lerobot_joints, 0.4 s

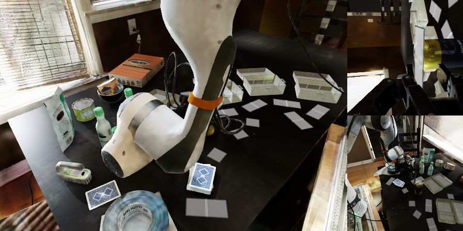R joints 18 47 13 -109 -66 81 73, 481 5 150, 1 -99 -16, 0 16 -99, 39. Camera 195 495 546, 49 -63 -60, -80 -60 -3
{"j1.pos": 18.3, "j2.pos": 46.8, "j3.pos": 12.5, "j4.pos": -109.4, "j5.pos": -65.7, "j6.pos": 80.9, "j7.pos": 72.9, "grip.pos": 45}

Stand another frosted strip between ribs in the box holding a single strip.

{"j1.pos": 18.6, "j2.pos": 46.9, "j3.pos": 12.7, "j4.pos": -108.7, "j5.pos": -65.0, "j6.pos": 79.3, "j7.pos": 72.8, "grip.pos": 45}
